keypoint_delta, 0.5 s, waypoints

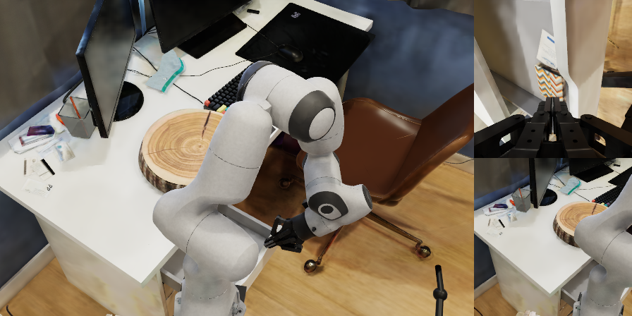R 98 1312 809, -74 67 -1, 58 64 -51, 1. Camera 1304, 0 76 65, 100 0 0

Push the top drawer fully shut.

R546518460501493542495491552
